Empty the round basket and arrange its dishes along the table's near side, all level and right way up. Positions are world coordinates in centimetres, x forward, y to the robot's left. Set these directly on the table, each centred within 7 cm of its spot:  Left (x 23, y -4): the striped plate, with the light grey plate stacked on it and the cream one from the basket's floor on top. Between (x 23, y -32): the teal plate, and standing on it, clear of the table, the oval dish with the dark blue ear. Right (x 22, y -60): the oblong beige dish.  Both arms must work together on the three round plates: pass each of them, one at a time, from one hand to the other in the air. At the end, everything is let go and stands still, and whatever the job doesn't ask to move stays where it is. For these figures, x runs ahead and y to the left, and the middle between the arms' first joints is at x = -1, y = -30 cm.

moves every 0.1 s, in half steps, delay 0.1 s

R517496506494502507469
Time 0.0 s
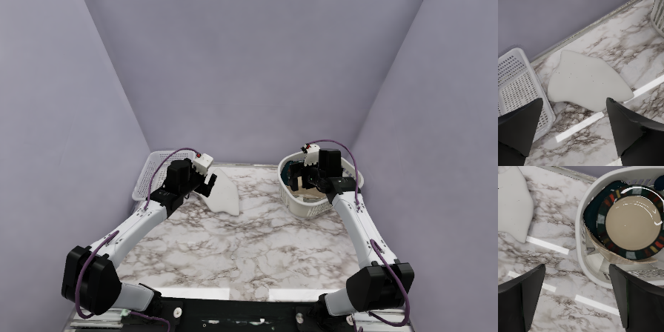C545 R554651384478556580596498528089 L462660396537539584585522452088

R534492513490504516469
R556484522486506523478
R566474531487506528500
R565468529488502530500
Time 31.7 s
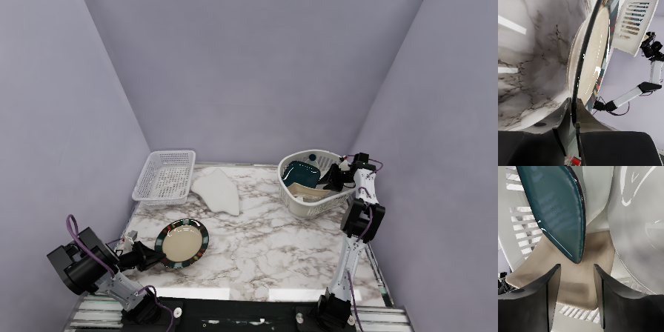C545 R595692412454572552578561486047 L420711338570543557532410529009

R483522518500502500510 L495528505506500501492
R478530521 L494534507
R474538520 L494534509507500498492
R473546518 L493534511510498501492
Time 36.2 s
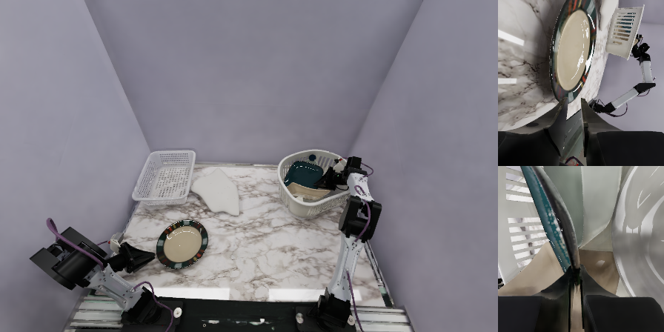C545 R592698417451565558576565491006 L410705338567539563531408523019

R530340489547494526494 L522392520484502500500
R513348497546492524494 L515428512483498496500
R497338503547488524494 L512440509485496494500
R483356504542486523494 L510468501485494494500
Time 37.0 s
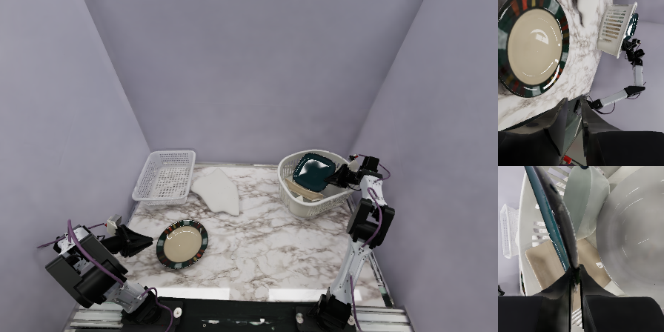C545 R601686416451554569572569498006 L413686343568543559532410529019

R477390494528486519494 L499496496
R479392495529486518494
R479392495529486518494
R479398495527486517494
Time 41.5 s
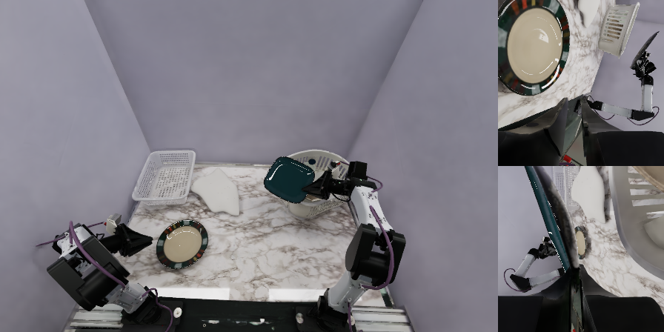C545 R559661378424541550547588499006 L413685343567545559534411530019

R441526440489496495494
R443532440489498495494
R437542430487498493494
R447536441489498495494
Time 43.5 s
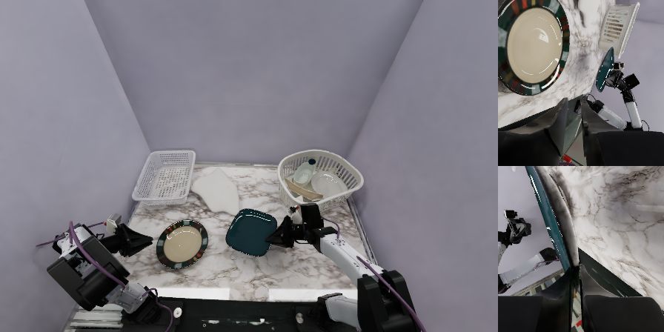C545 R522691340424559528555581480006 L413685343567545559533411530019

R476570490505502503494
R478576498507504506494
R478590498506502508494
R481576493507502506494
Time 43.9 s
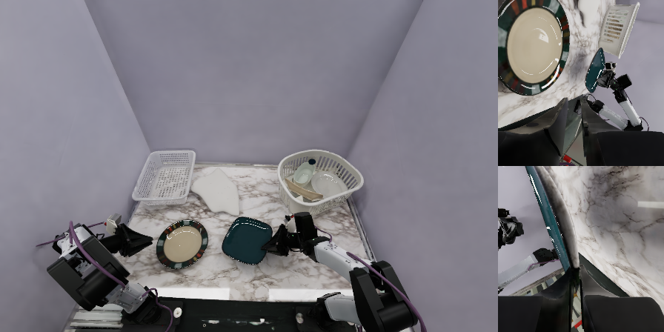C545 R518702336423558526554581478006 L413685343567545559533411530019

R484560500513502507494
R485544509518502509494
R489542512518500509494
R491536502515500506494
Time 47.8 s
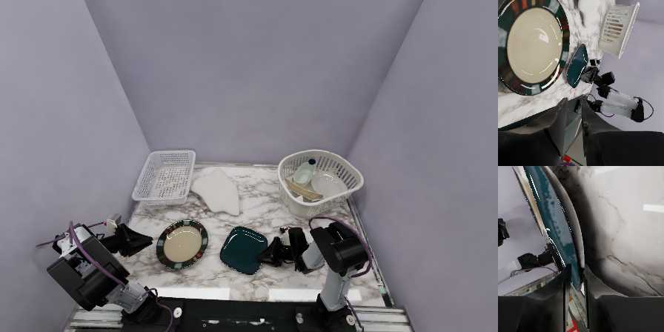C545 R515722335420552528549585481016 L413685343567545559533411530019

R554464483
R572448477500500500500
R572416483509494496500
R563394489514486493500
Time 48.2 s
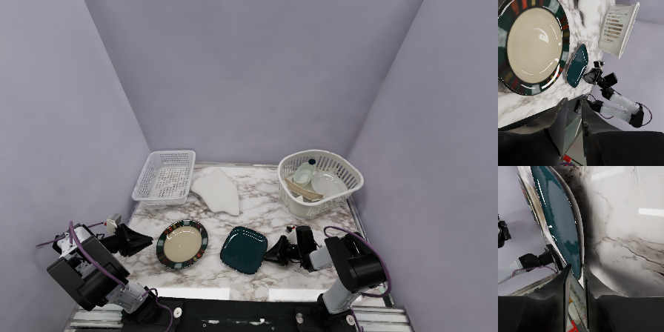C545 R523717335423554533551584481016 L413685343567545559533411530019

R551378503515480489500
R547370512514478487500
R547376510507478487500
R548382506503480486500
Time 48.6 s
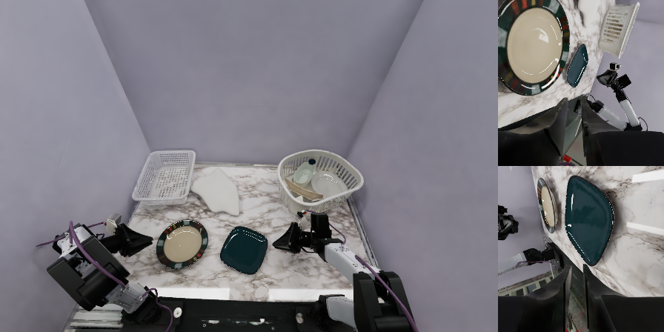C545 R532697341425555537558582496016 L413685343567545559533411530019

R545378509505480487500
R544374515508480485500
R543380527508480484500
R545388536508480484500
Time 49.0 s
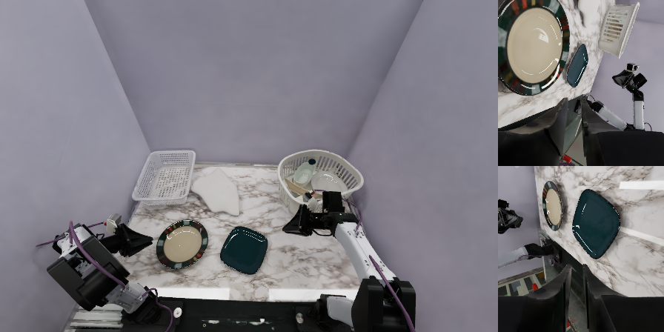C545 R539676347428559536566575508016 L413685343567545559533411530019

R549402552512480478500
R556412564515478473500
R553440567516478469500
R551464567516478469500
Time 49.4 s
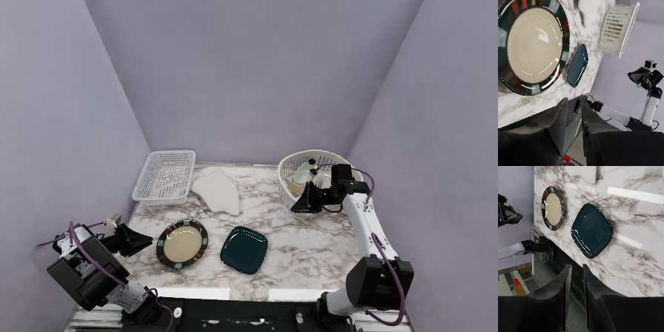C545 R546659359432564536573565522016 L413685343567545559533411530019

R542486548511482474500
R541500552513480472500
R543508560516480471500
R536508554516482477500
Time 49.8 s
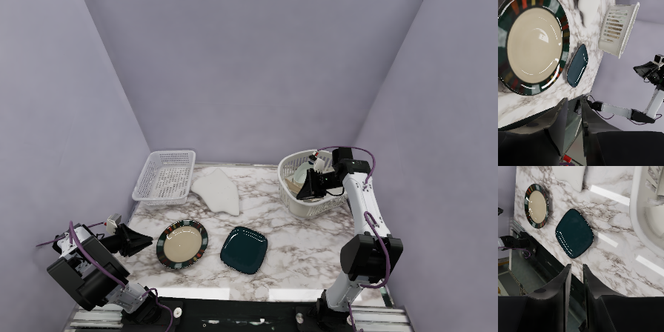C545 R552656369438571533578552534016 L413685343567545559533411530019

R538520561517482475500
R538530561519480474500
R535522558518482478500
R534532562518480478500
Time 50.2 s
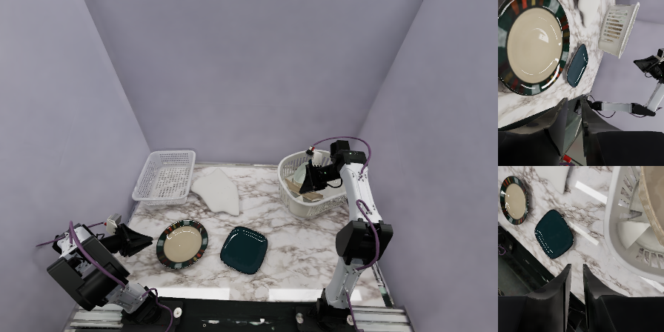C545 R557660378444576533580539546016 L413685343567545559533411530019

R531538564519476476500
R527532556518480480500
R526542560518478478500
R526546560518476478500
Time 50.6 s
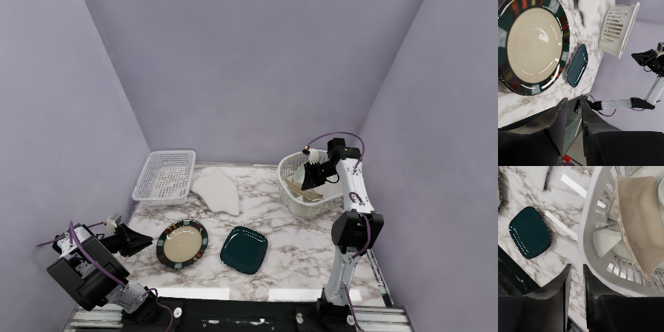C545 R561666386449579533578527556016 L413685343567545559533411530019

R521534557519478480500
R519536554517480482500
R516532550517482484500
R514526551518482486500
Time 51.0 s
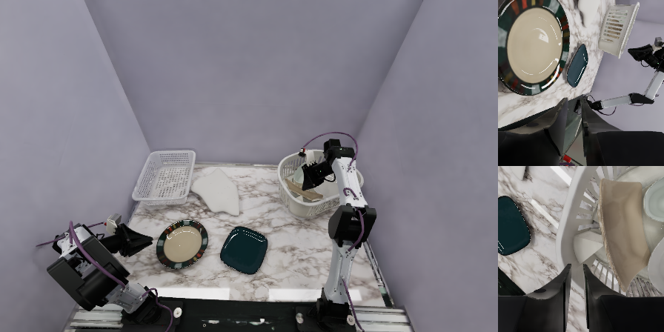C545 R565673392453583531574517565016 L413685343567545559533411530019

R511524548517484488500
R509516539515488491500
R505512536514492493500
R506506534514492495500
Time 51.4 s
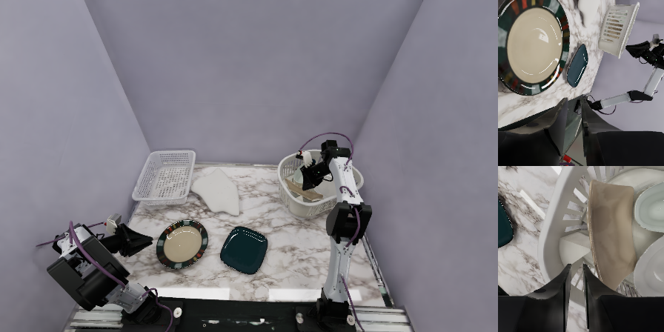C545 R567678396456584530569511572016 L413685343567545559533411530019

R505506536514494495500
R504508534512494495500
R504510532509494496500
R502510532509494496500
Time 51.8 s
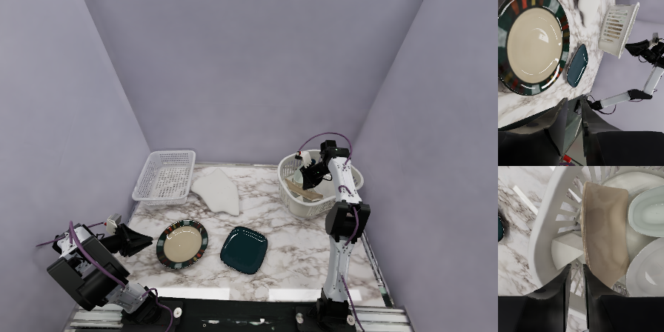C545 R568680399457585531567507574016 L413685343567545559533411530019

R503506530509496496500
R499504520507498498500
R498498518506500500500
R498496518508500502500
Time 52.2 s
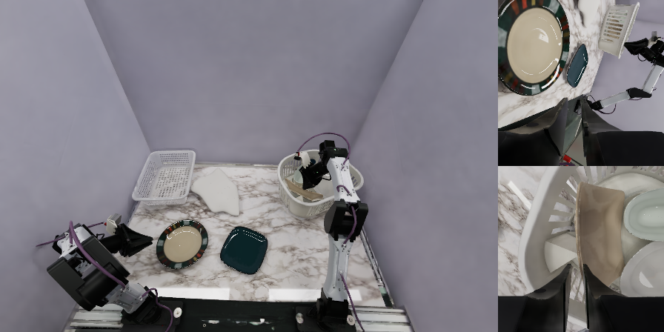C545 R568682400458585531565504576016 L413685343567545559533411530019

R498494516508500502500
R498494518508500502500
R499496514506500501500
R497496512
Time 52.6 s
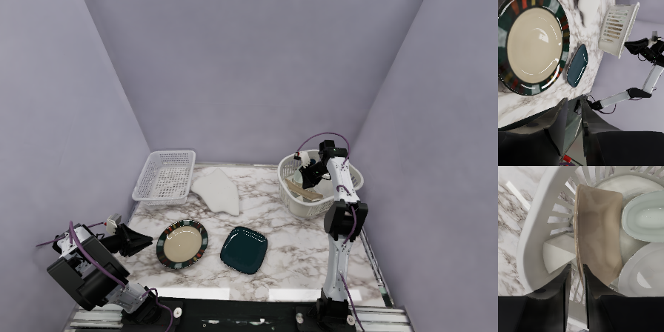C545 R568682401458585532565503576016 L413685343567545559533411530019

R496498507
R497500503
hold
R496500499
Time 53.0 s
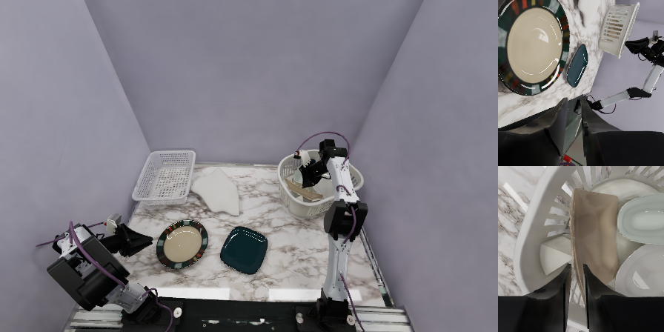C545 R568682403459585534565501576016 L413685343567545559533411530019

hold
R496498499
R496498499
hold
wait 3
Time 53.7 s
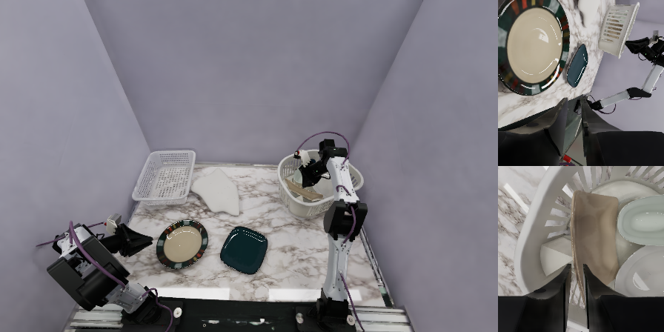C545 R568681403458584534564501577016 L413685343567545559533411530019

hold
R500500498498502500527
R500502498498502500527
R500502498498502500519
hold
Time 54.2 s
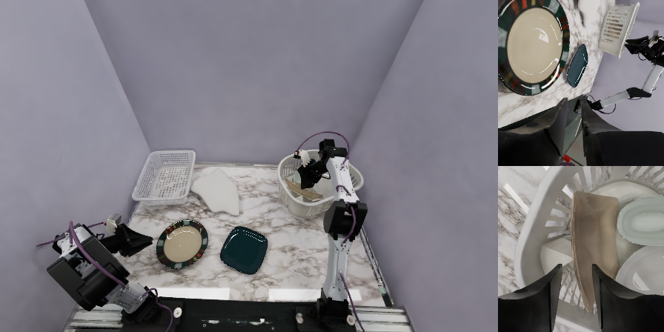C545 R568681403458584534564501577042 L413685343567545559533411530019

hold
hold
hold
R498512491496500501500
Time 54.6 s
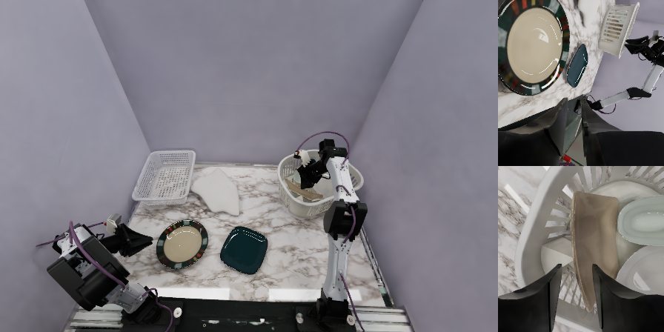C545 R568681403458584534565502576042 L413685343567545559533411530019

R493522488494500500500
R491526485494500500500
R488520489
R488504499
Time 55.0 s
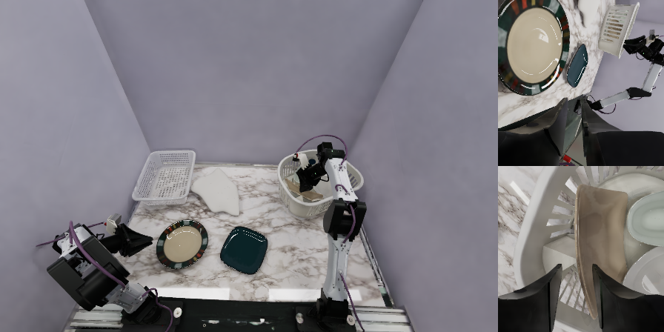C545 R567686401457586529565507576042 L413685343567545559533411530019

R489490503509500498500
R489486510513500499500
R491484512513500497500
R491486512513502497500
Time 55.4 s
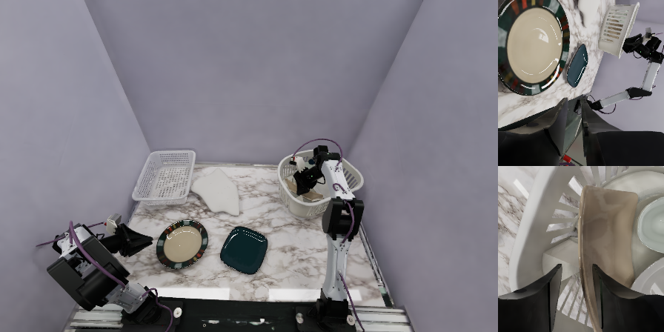C545 R564691401457586527564509576042 L413685343567545559533411530019

R490486514513502497500
R490490514513502497500
R494490515513502497500
R499484512511502497500
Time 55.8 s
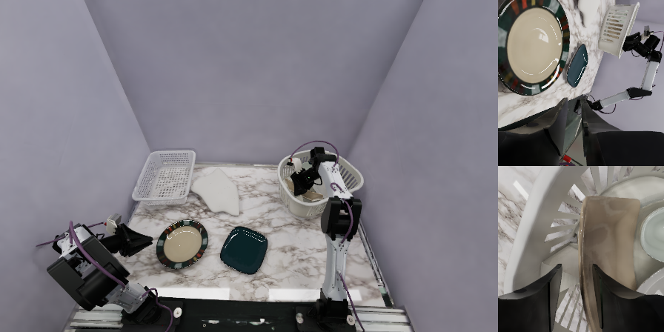C545 R562694402456586527564509576042 L413685343567545559533411530019

R499482512511502497500
R499482514511500497500
R499486514511500497500
R496490516511500497500
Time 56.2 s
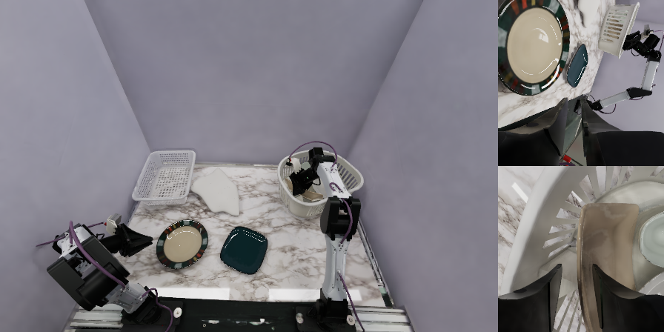C545 R561695404456585529564507576042 L413685343567545559533411530019

R498494516511502497500
R499498514509502496500
R501498511507502496500
R504492507507502496500
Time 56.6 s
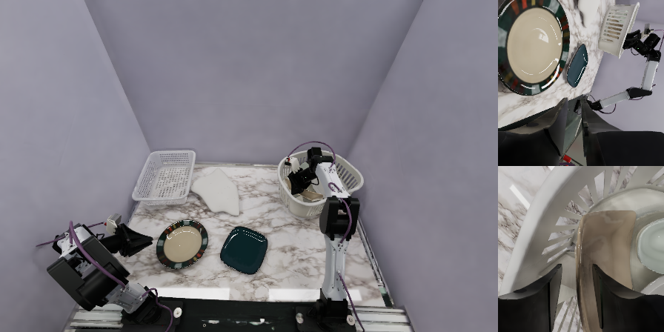C545 R559695405456584531564506576042 L413685343567545559533411530019

R507492506505502495500
R507492504505502495500
R508494502505502495500
R506494501505500495500
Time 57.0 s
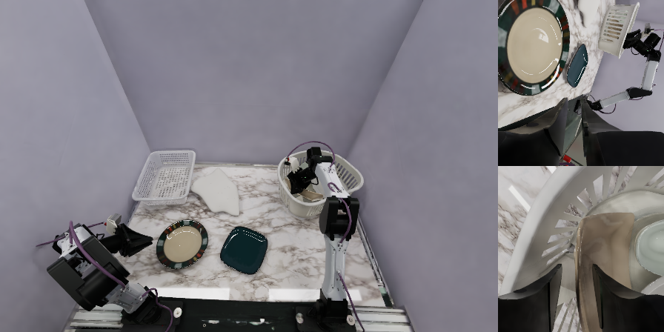C545 R559695406456584532565505576042 L413685343567545559533411530019

R506492501
R503484503
R501480502
R502482500
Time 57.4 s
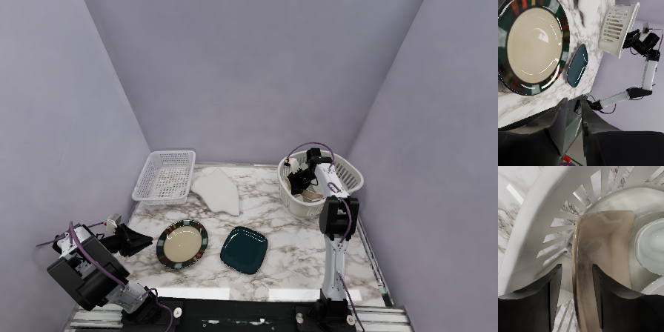C545 R560697406458585532565504576042 L413685343567545559533411530019

R500484500
R500490500
hold
R500506498
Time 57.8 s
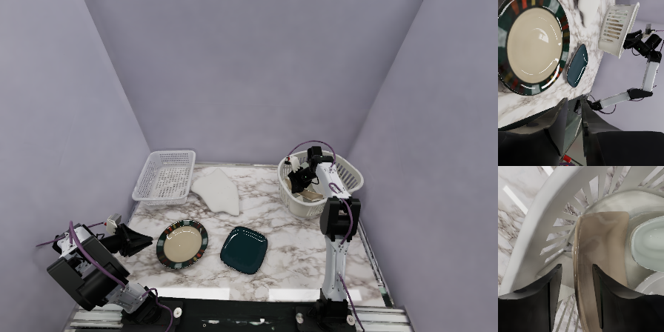C545 R560694406458584534565501576042 L413685343567545559533411530019

R499506498
R500506498
R500506500
R500506500
R500504500
R500504500
R500504500
R500504500
R500504500498500501460
R498504500498500501460
R498504500498500501471
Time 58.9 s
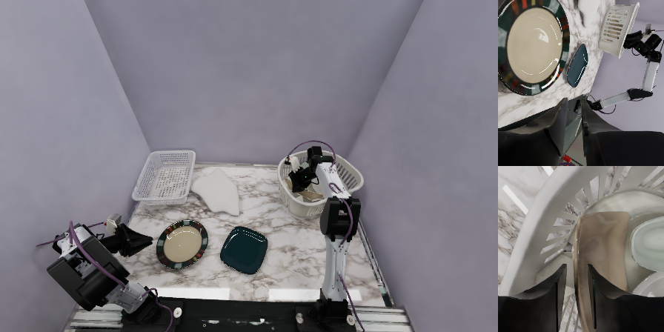C545 R560694406458584534565501576017 L413685343567545559533411530019

R500504500498502500495
R500504500498502501495
R500504500498502501495
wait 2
R500488502500502508495
R500472502502504517495
R498452501505504530495
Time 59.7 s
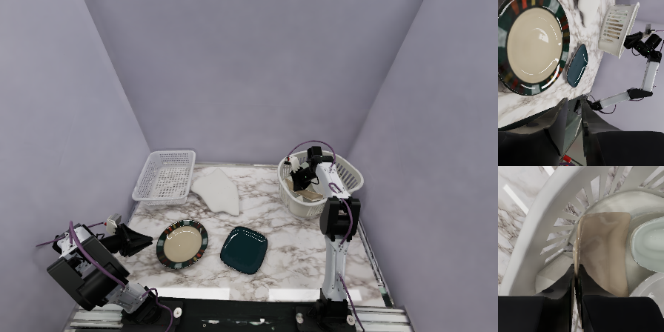C545 R560694406458584534564502576005 L413685343567545559533411530019

R495432503506506541495
R491412504511506548495
R487398503511506552495
R483378494521502549495
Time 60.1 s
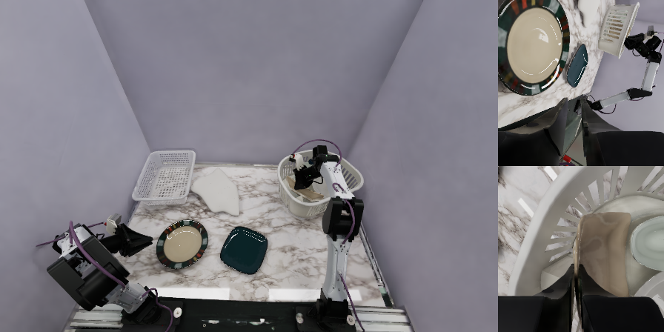C545 R561690406448578535566510574005 L413685343567545559533411530019

R480356481528500544495
R476330463539496535495
R478344465537496526495
R480360481539494518495
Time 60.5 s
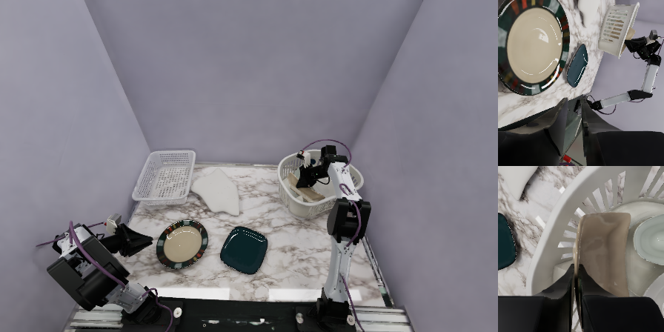C545 R561682403438569538566520572005 L413685343567545559533411530019

R484352482546494516495
R487352470546494514495
R487336455550494513495
R488346464548494512495
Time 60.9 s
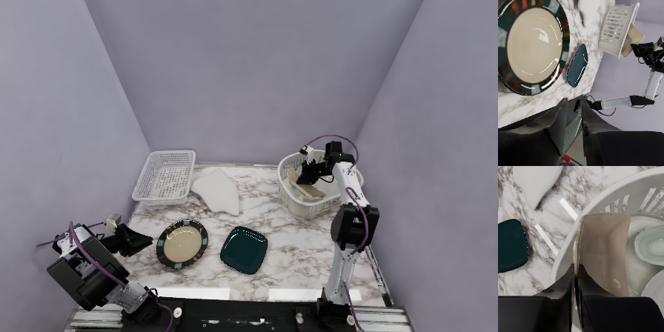C545 R559670399435563543565516575005 L413685343567545559533411530019

R491348471551494511495
R491366477547492510495
R493402486537492509495
R494424490531494508495
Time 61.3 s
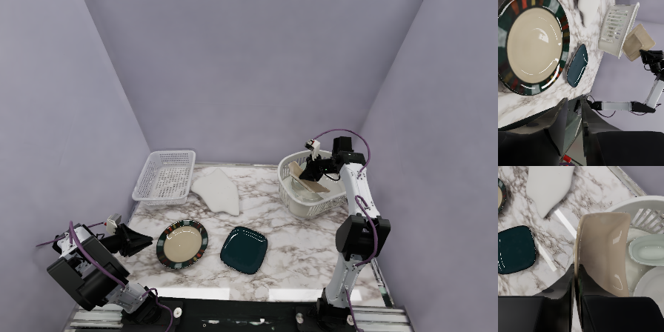C545 R558656394433556550564508577005 L413685343567545559533411530019

R495434495527494507495
R495436495527494507495
R495430497530494505495
R495430497530494505495
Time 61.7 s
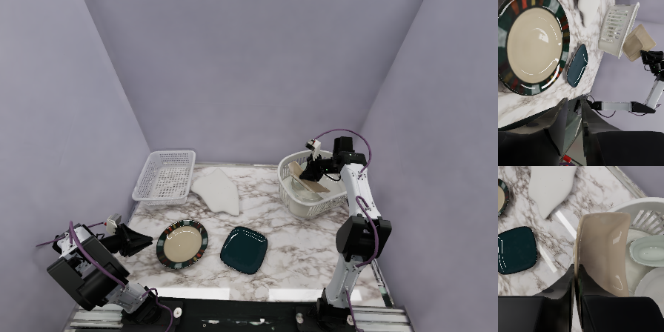C545 R558656394433555550563508577005 L413685343567545559533411530019

R497434497528496505495
R496444499524496504495
R496464501516498502495
R499488506508498500495
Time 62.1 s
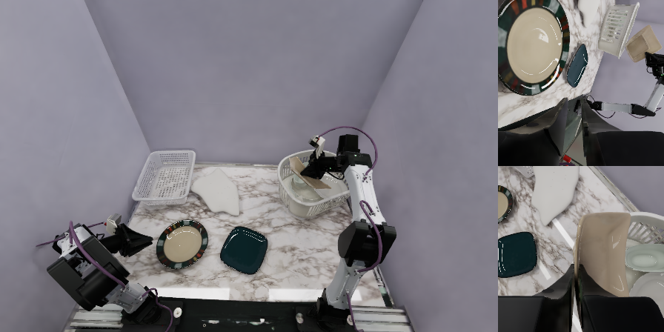C545 R557648393430547554562502578005 L413685343567545559533411530019

R500508508
R504518509
R502518507
R504518507
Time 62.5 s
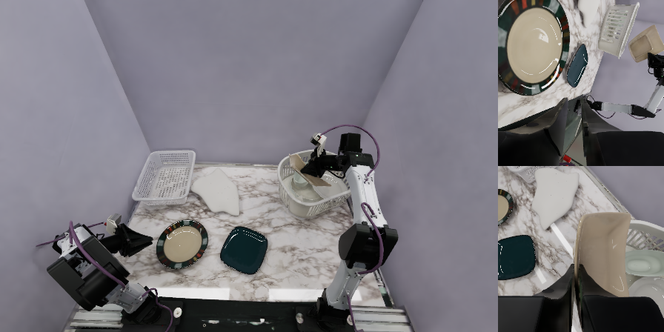C545 R557645393430545555561499579005 L413685343567545559533411530019

R504516507
R504516507
R504516507
R503514505
R503510503
R504504501
hold
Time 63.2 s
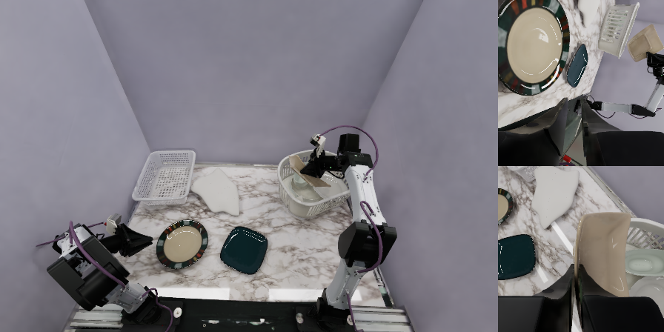C545 R557647393430546554561501579005 L413685343567545559533411530019

hold
hold
hold
hold
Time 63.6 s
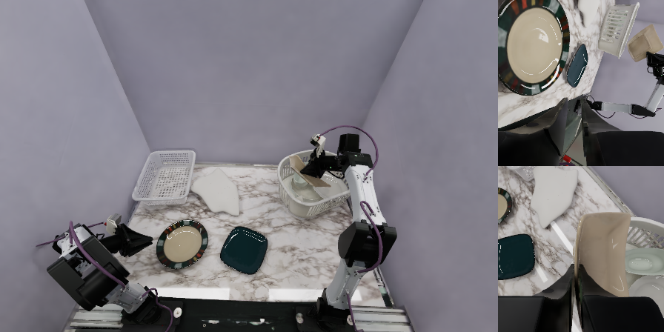C545 R558647394430546555562500579005 L413685343567545559533411530019

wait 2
R496476483504504499495
R494452466509506496495
R486442441515514491495
R479422418526518488495
R472414406533520486495
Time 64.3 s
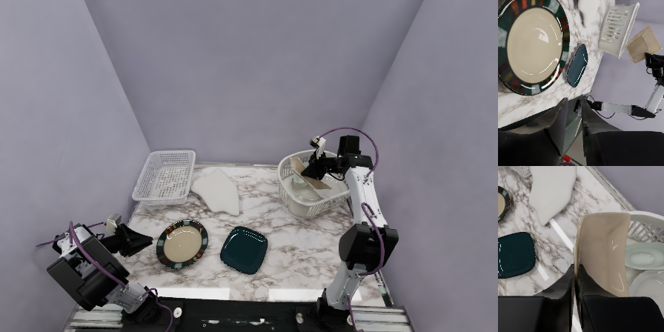C545 R558648390434549556565500576005 L413685343567545559533411530019

R463420408540522481495
R464442423541524477495
R475470444534526480495
R483492454531530477495
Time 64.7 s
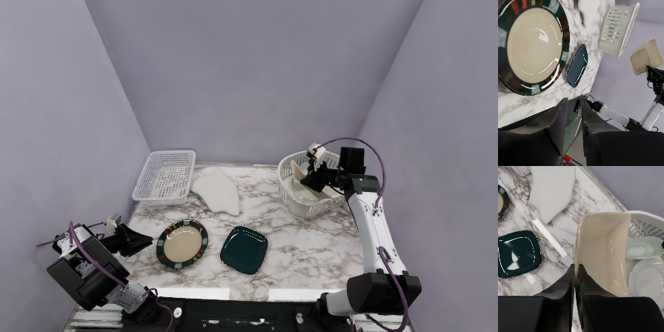C545 R551641372442547567569485571005 L413685343567545559533411530019

R488500460531534475495
R494500467531532475495
R495498464534534473495
R500496469538538472495
